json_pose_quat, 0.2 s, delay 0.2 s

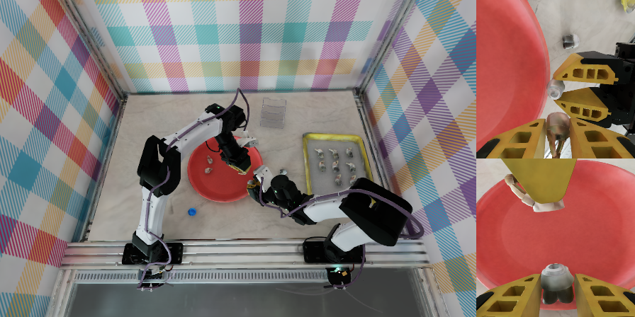R 231 -40 73, 59 65 -48, 70 -70 -9, 23. L 264 -6 127, -39 -42 -82, -53 -63 57, 17. Camera -168 -3 946, 50 2 -86, -1 -100 -2
{"right": {"position": [0.231, -0.040, 0.073], "rotation": [0.229, -0.803, -0.309, -0.456], "gripper": 0.023}, "left": {"position": [0.264, -0.006, 0.127], "rotation": [0.277, 0.895, -0.331, -0.113], "gripper": 0.017}}

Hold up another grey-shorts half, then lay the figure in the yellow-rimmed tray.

{"right": {"position": [0.235, -0.036, 0.101], "rotation": [0.249, -0.771, -0.300, -0.503], "gripper": 0.000}, "left": {"position": [0.260, -0.012, 0.134], "rotation": [0.299, 0.888, -0.329, -0.117], "gripper": 0.000}}
